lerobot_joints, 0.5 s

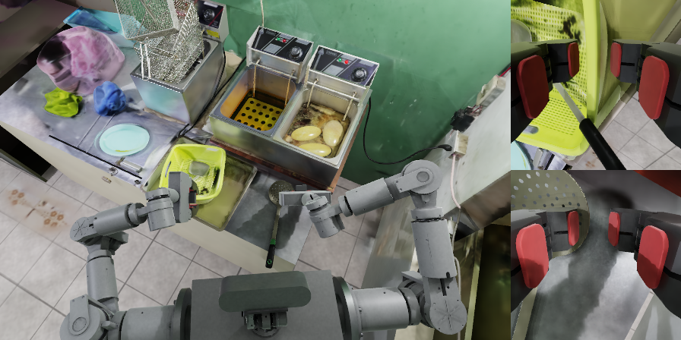R joints 21 92 -27 -105 -103 -67 -67, 486 -184 36, 44 -2 -90, -5 -100 0, 48. L joints 11 70 -20 -108 -64 103 14, 487 261 64, 34 -4 -94, -93 11 -34, 50. Camera -14 12 1239, 47 -2 -88, -7 -100 -2
{"right_j1.pos": 20.6, "right_j2.pos": 92.1, "right_j3.pos": -26.6, "right_j4.pos": -104.5, "right_j5.pos": -102.7, "right_j6.pos": -67.4, "right_j7.pos": -67.4, "right_grip.pos": 45, "left_j1.pos": 10.9, "left_j2.pos": 70.2, "left_j3.pos": -19.6, "left_j4.pos": -107.8, "left_j5.pos": -64.3, "left_j6.pos": 103.4, "left_j7.pos": 13.9, "left_grip.pos": 47}

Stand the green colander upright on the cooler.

{"right_j1.pos": 17.9, "right_j2.pos": 92.7, "right_j3.pos": -28.5, "right_j4.pos": -103.5, "right_j5.pos": -105.9, "right_j6.pos": -66.1, "right_j7.pos": -66.3, "right_grip.pos": 0, "left_j1.pos": 12.3, "left_j2.pos": 70.8, "left_j3.pos": -19.7, "left_j4.pos": -106.2, "left_j5.pos": -63.1, "left_j6.pos": 103.0, "left_j7.pos": 15.5, "left_grip.pos": 0}
